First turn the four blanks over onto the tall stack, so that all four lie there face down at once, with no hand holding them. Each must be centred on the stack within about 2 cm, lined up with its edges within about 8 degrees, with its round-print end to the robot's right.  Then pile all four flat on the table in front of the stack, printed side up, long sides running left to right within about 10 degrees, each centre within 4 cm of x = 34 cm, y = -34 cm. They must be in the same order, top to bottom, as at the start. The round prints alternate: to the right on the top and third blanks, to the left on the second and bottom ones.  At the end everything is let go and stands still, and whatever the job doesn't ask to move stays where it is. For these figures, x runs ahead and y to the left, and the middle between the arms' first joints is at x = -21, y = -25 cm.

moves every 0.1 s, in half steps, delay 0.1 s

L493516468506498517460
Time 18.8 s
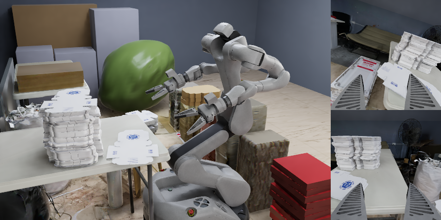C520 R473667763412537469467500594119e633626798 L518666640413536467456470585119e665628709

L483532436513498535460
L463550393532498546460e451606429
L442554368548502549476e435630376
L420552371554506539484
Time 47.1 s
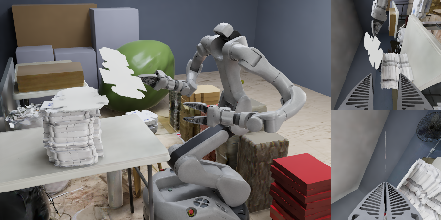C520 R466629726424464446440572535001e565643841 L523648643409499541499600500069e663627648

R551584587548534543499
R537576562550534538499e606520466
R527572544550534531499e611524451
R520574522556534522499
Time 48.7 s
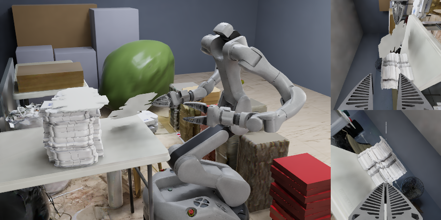C520 R479673730412503452474413542001e610638826 L523648643409499541499600500069e663627648

R457592461567512533499
R456586469552512526499
R461578479538512518499
R473568488526508511499
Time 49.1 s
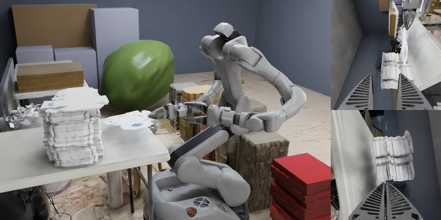C520 R473690723408504460493400506001e606650814 L523648643409499541499600500069e663627648

R481562493518506504499
R491542495509504499499
R496528494
R498514495
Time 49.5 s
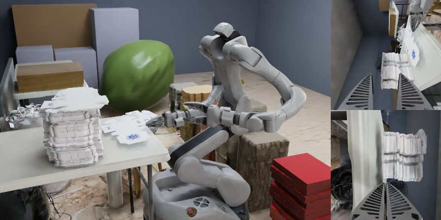C520 R471700723407506463494400497001e603654807 L523648643409499541499600500069e663627648

R499506496
R499500496
R499500496
R500500494
R500500494
R501500496
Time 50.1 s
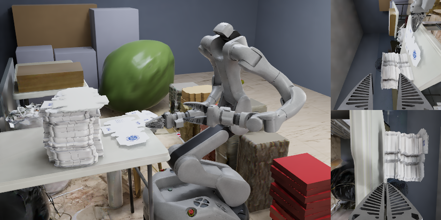C520 R471701723407506463494400498001e603654807 L523648643409499541499600500069e663627648

hold
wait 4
R501500498508502484523
R501498498514502467523
R509490512516498463517
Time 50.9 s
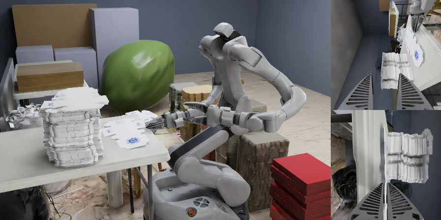C520 R471702721409519464482402493020e603653810 L523648643409499541499600500069e663627648

R519492518515496465500
R537492522513486475500
R549490524508478484500
R541470515505476491500
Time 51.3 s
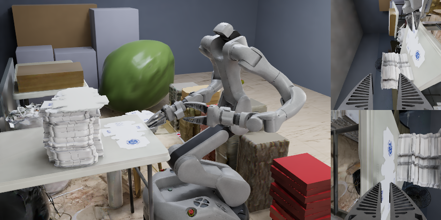C520 R476700725417539459465408483022e602648821 L523648643409499541499600500069e663627648

R525442507503478497500
R507400498502478501500
R499378491502476501500
R468368476499480502500
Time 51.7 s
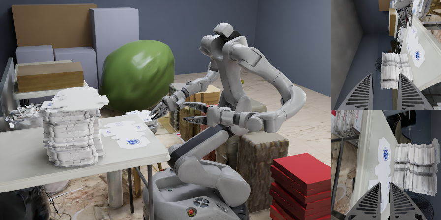C520 R477682726425540448467408477022e594643834 L523648643409499541499600500069e663627648

R443374464499484504500
R408372456495486507500
R389372449495486509500
R379374447496486511500
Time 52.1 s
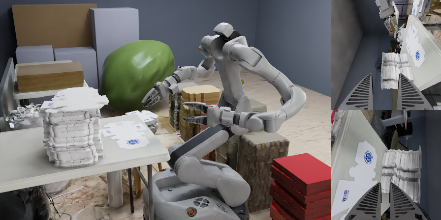C520 R461658716432539438470408475022e569648834 L523648643409499541499600500069e663627648

R374380450496484511500
R381388442496478511500
R388396433496474511500
R394404417497470509500
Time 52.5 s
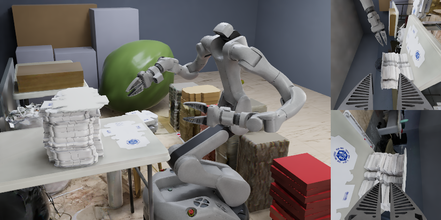C520 R442642704440534427477406474022e542651825 L523648643409499541499600500069e663627648

R399410399497466508500
R412420415497470509500
R429430433497478509500
R462460465497490503500
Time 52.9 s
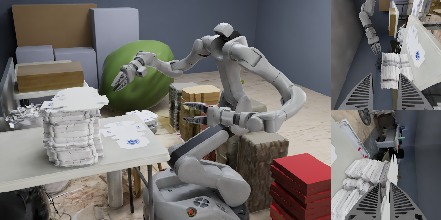C520 R428631687457532416485405471022e518645815 L523648643409499541499600500069e663627648

R483474489
R496494499
hold
hold
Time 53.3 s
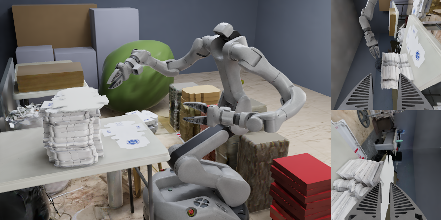C520 R426628685457531415486405472022e516646811 L523648643409499541499600500069e663627648

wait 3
R491528484479500511500
R482558468456500522500
R490578462463498514500
R492558463476498506500
R485520465485498505500
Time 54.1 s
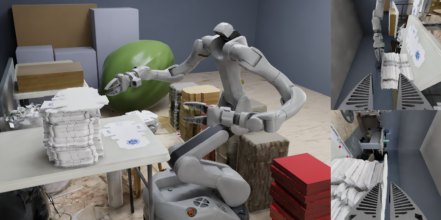C520 R422636679455504411499400496022e522652807 L523648643409499541499600500069e663627648

R485506465492500504500
R490496479
R496494492
R496498501
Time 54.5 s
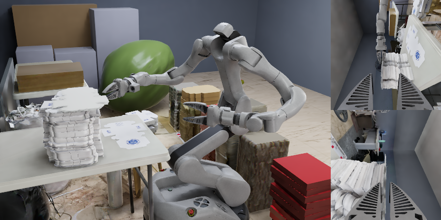C520 R420637674455500410500400500022e522654803 L523648643409499541499600500069e663627648

hold
hold
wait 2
R500500500500500500477
R500500500500500500477
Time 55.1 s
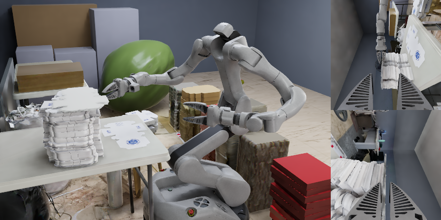C520 R420637674455500411500400500006e522654803 L523648643409499541499600500069e663627648

R500500500500500500494
hold
hold
hold
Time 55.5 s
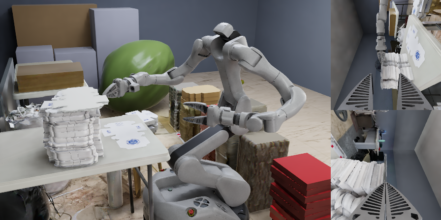C520 R420637674455500411500400500000e523654804 L523648643409499541499600500069e663627648

R502496505
R505492510
R512492526
R517494536
R513502524
R507506509
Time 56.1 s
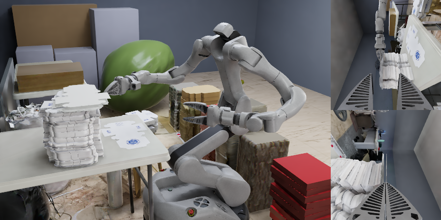C520 R422635679455500411501400500000e524654806 L523648643409499541499600500069e663627648

R504502501
hold
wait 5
R504488512
R509476522
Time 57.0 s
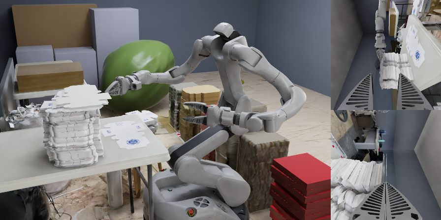C520 R423633680455500411500400500000e526653810 L523648643409499541499600500069e663626648

R533462548498504499500 Le509474488
R557452570497508497500 Le510466484
R596456588493518489500 L501506503
R619458601491524484500
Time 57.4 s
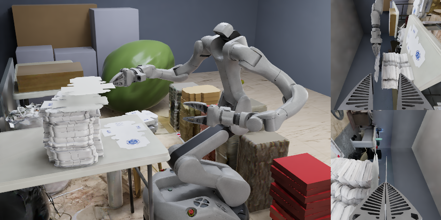C520 R434619697446497416498400505000e541653820 L523648643409499541499600500069e664623646

R626478591486522480500
R618492579483520477500 Le506466483
R601500573477518470500 Le508462479
R590500573472514466500
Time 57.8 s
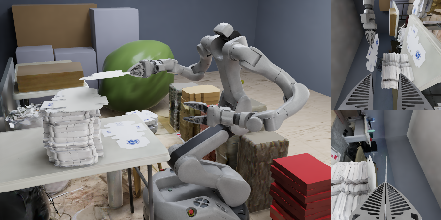C520 R456614713435495424485403520000e571652828 L523648643409499541499600500069e664621645

R581502574466510460500
R578504573461510454500
R571510568457506450500e667452457 Le505474487
R565510566452504446500e655440448 Le503472486
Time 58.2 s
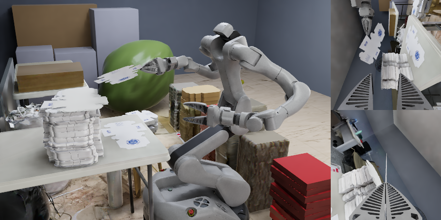C520 R469614725431496428461419543000e598647825 L523648643409499541499600500069e664619644

R553516560450500444500
R547520553450498444500
R534524540452496446500
R528526529452496446500
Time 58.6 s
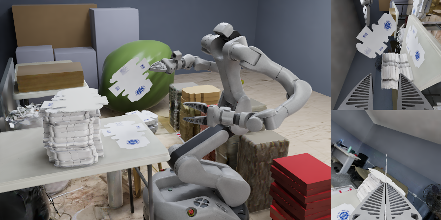C520 R480617734432497427432466565000e619637817 L523648643409499541499600500069e665616642

R518532520454494445500 Le502482490
R512538515457490444500e503494503 Le502480490
R505540508457486442500e479512522
R506542502458484440500
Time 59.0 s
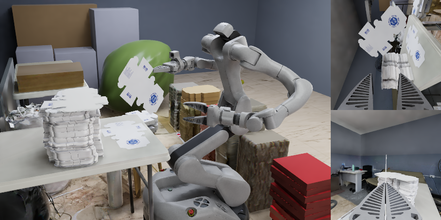C520 R483622737436499423423511563000e620636816 L523648643409499541499600500069e665615641

R503540499460482441500
R499540502461480439500
R498540506465478438500
R498538506469478440500
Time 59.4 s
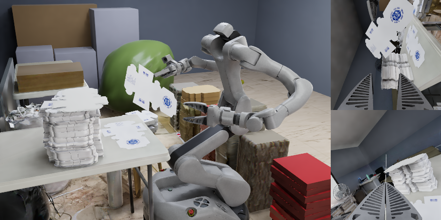C520 R484629737448500415432560542000e610640824 L523648643409499541499600500069e665615641

R498538506473478441500
R500538506474478442500
R501538509478476445500 Le501488496
R504538508481476446500 Le502488494
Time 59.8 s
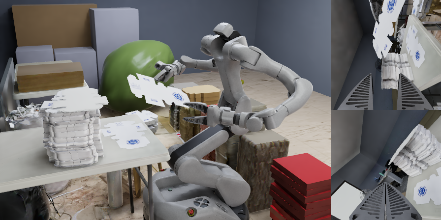C520 R484634739462500408460590517000e593640836 L523648643409499541499600500069e665614641

R512544496486462446500
R524550486488448445500
R524542475496446458500 L494494511500514500500
R521532467500450470500 L488490521500530500500
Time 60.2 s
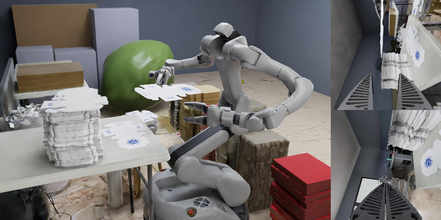C520 R491644735496499400497600499000e566633847 L522648645411499546499600501069e658612634

R511512457502464488500e366448513 L478482537500548500500
R500498453504478501500e404456505 L470478547498556499500e356448377
R497498456503488503500 L464476546496544501500e371438404
R490494464 L462484546496530501500
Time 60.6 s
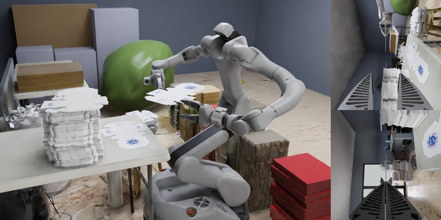C520 R493645727512500401501600500000e549627849 L518645653428499569500600501069e643608620

R488494481 L459494547497514501500
R494500493 L453492540
R496502499e502514494 L462494535
R496502499e503516492 L471496528
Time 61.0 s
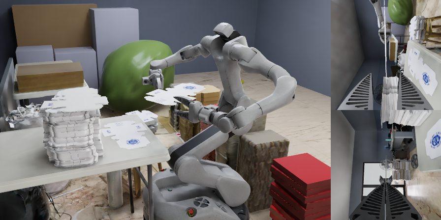C520 R492645725512501401500600501000e545627849 L511645661432500574500600500069e633603614

L484496513
L494496504
L496496499
L496496499
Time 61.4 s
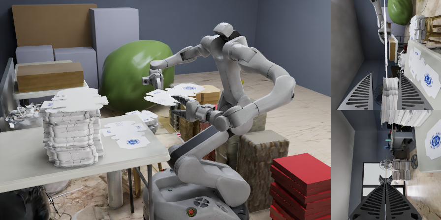C520 R491644725511500401500600500000e546628848 L509645663433500574500600500069e632603614

L496496499
L497496497
hold
hold
L500506500504500501460
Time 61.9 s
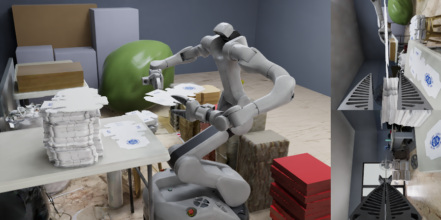C520 R492644725511500401500600500000e546628848 L509644663433500574499600500069e631603614

L501514503508502503460
L502512501504502501460
L497498497499500502475
L498496499500500500483
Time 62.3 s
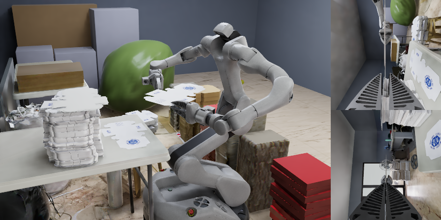C520 R492644725511500401500600500000e546628848 L509646663433497574499600503002e630604613

hold
Le504508501
Le506510502
hold
